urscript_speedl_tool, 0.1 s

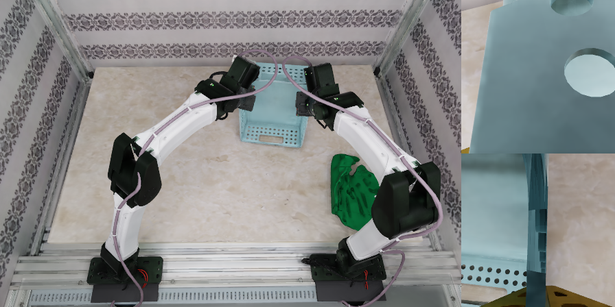R 222 739 591, 4 74 68, 100 -1 -4, 4. L 25 730 621, 18 69 70, 96 3 -28, 15. Camera 944, -1 87 50, 100 1 0

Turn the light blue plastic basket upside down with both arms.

speedl(in_tool([0.006, -0.021, -0.019, 0.14, 0.04, -0.10]), a=5) # right
rq_move(255) # right
speedl(in_tool([0.016, 0.002, -0.003, -0.03, 0.03, -0.02]), a=5) # left
rq_move(212) # left
